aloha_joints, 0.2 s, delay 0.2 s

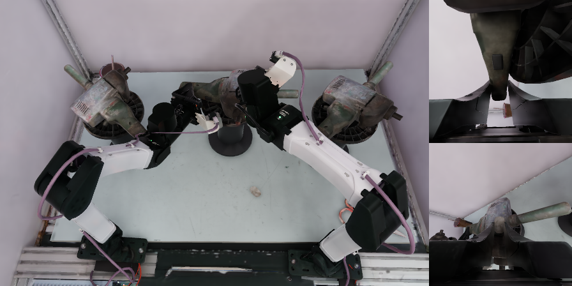R joints 40 87 80 -16 42 44, 392 -79 316, 95 -3 -30, -18 -87 -46, 24. L joints -32 92 44 43 -2 81, 431 99 238, 89 -46 -6, -13 -12 -98, 39. Camera -192 -49 967, 52 8 -85, 8 -100 -4
[-0.555, 1.606, 0.774, 0.757, -0.032, 1.419, 0.46, 0.699, 1.517, 1.390, -0.281, 0.726, 0.768, 0.28]

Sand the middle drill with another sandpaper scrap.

[-0.555, 1.606, 0.774, 0.757, -0.032, 1.420, 0.00, 0.722, 1.496, 1.371, -0.327, 0.698, 0.786, 0.00]
